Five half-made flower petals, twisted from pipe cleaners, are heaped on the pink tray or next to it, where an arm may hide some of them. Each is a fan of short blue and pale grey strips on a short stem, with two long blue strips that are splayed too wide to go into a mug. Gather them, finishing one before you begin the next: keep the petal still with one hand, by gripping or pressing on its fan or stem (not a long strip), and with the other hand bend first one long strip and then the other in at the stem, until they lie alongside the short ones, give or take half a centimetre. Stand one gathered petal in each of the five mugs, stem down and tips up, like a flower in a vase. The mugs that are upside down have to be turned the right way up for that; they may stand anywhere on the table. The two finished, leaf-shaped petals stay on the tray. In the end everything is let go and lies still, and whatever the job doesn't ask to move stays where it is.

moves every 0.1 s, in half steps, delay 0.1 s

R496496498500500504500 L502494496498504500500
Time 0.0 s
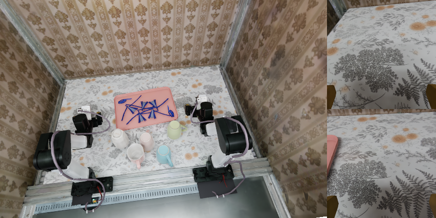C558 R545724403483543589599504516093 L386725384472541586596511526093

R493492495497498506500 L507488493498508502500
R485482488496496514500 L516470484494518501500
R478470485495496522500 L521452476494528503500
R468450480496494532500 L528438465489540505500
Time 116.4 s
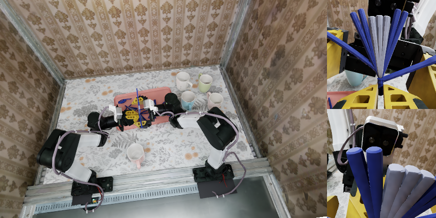C558 R461681361402496482484469594092 L468687362598489519519500402003

R515454496548512500500
R515456496537510494500
R515456494516508488500
R515460492498506482500
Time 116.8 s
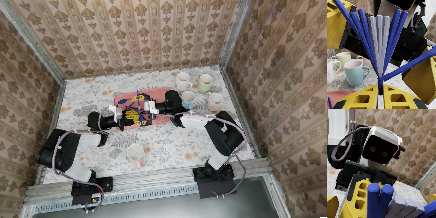C558 R463676361401501487488452587092 L468687362598489519519500402003

R517466490480504478500
R520470486471502472500
R522474486463500470500
R524474485458498467500
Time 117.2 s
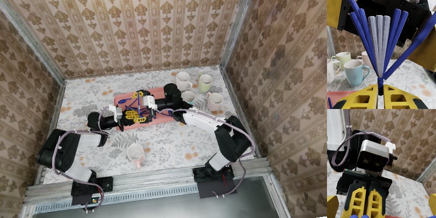C558 R463670361401510489486461591092 L468687362598489519519500402003

R526474483456498465500
R532476482454498462500
R534482482456498465493
R535492480458496467493
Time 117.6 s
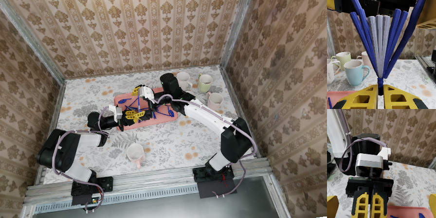C558 R464664361403522487482480596091 L468687362598489519519500402003

R528508481463494472484
R522518480467492476488
R518520480476492483494
R514514482485492492500
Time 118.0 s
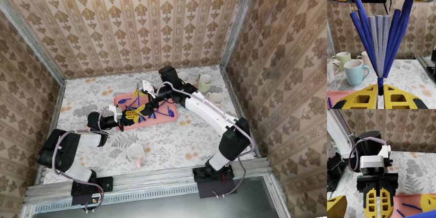C558 R467662361407533484482497598075 L468687362598489519519500402003

R512504483492492497500
R510498487498492502500
R509494489500492504500
R507492491500492504500
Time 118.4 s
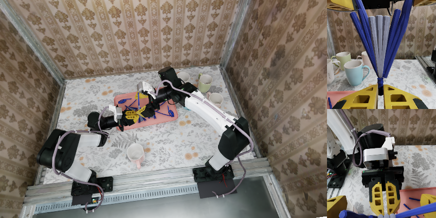C558 R468664360408535482482503598075 L468687362598489519519500402003

R505494493502494504500
R501494494
R500494496
R500496498
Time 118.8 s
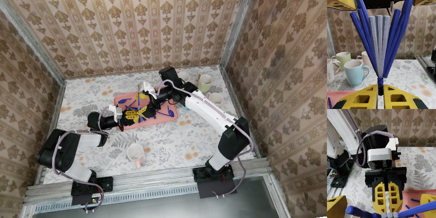C558 R469664359408534479479503598075 L468687362598489519519500402003

R500496498
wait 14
R500498500500500500495 L502498500500500500506
R500498500500500500495
R500498498500500500493
R500500498500500500493
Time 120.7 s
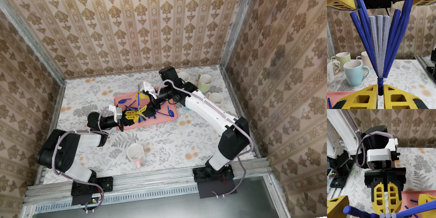C558 R468663359408534480479502598069 L468687362598489519519500402003

R500500498500500500493
R502500498498500498493 L500502504
R502500498498500498493 L500502504
R502502498498500498493 L500502504
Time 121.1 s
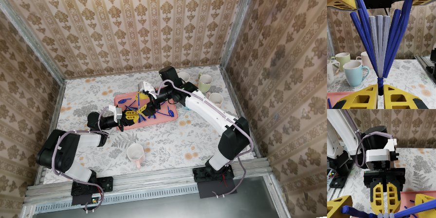C558 R468663359408533480479502598063 L468687362598489518518501402003

R502502498498500498495 L500502504
R502500498498500498495 L500502504
R500502498498500498506 L500502504
R500500498
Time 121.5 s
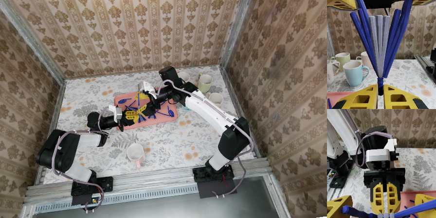C558 R468663359408533480479502598063 L468687362598489518518501402003

L500502504498498500514
L500502504498498500514
L500502502500498500509
hold
hold
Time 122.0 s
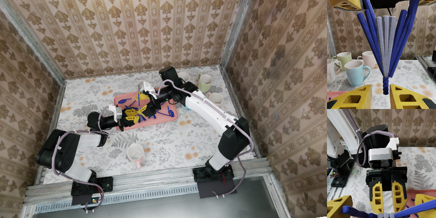C558 R469663359408534479479503598063 L468687363597489520520500402016

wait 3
R504498504 L494502497
R507496505 L488502497
R519494512500504500500 L478506501502500504500
R530494520500506500500 L467510506501500508500
